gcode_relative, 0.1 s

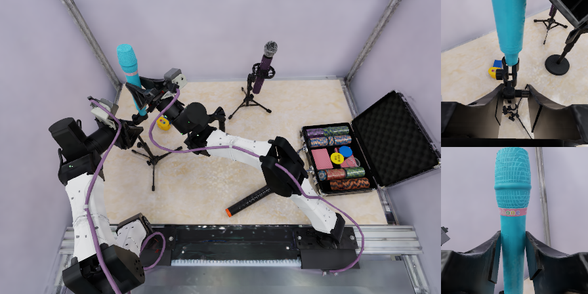R 358 274 403, 49 65 58, 85 -49 -17, 33. L 300 313 275, 84 -49 -25, -51 -86 -1, 38. Camera -109 18 862, 49 3 -87, 0 -100 -4

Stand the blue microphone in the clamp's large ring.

T1 G91 G1 X0.0 Y0.2 Z-1.7 A0.0 B0.0 C0.0 S0.0
T2 G91 G1 X0.0 Y0.0 Z0.0 A0.0 B0.0 C0.0 S26.1
